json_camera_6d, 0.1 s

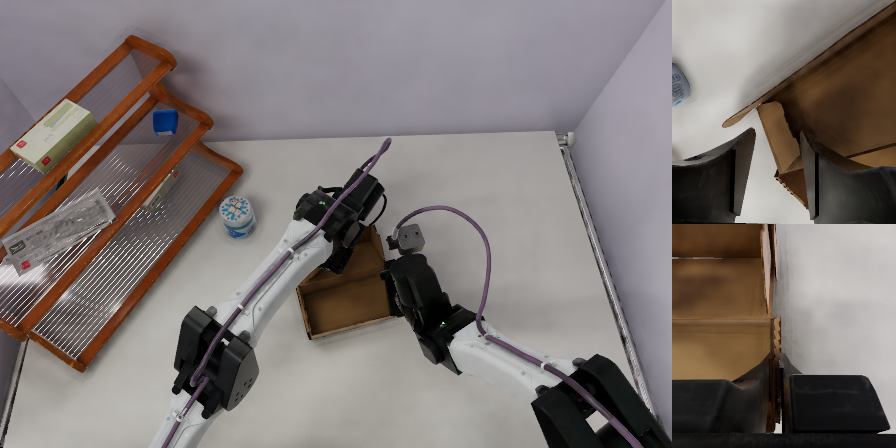R 111 116 937, -20 -35 92, 97 -22 13, 8. L -38 60 940, -12 10 99, 87 50 6, 49. Camera 918, 1 -46 -89
{"right": {"position": [0.111, 0.116, 0.937], "rotation": [-0.161, -0.911, -0.379, 0.966, -0.225, 0.129], "gripper": 0.008}, "left": {"position": [-0.038, 0.060, 0.940], "rotation": [0.486, -0.861, 0.147, 0.866, 0.498, 0.055], "gripper": 0.049}}

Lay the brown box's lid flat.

{"right": {"position": [0.111, 0.116, 0.937], "rotation": [-0.161, -0.911, -0.381, 0.965, -0.225, 0.131], "gripper": 0.004}, "left": {"position": [-0.035, 0.058, 0.930], "rotation": [0.498, -0.860, 0.114, 0.861, 0.506, 0.049], "gripper": 0.048}}
